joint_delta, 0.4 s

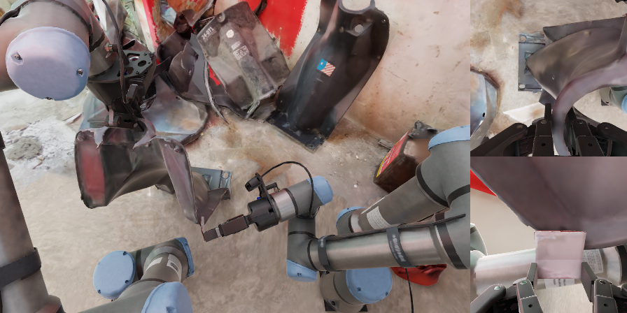R joints -8 -84 -147 45 120 66, 61 90 361, -37 92 -9, 34 5 -94, 49. L joints -72 -63 -78 -128 81 113, 260 252 529, 6 -14 -99, -99 9 -8, 16. Camera -134 40 980, 57 -2 -82, 1 -100 3

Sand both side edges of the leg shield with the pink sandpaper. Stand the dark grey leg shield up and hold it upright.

R511484512563488602489 L500500500500500500484
